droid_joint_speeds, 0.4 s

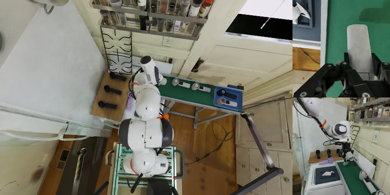R joints 3 14 -4 -118 -20 129 104, 580 -61 161, -2 -27 -96, 100 -5 0, 39. Camera 132 -7 1152, 31 3 -95, 6 -100 -1

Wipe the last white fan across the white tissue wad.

[0.18, 0.47, -0.15, 0.60, -0.37, -0.41, 0.32, 1.00]
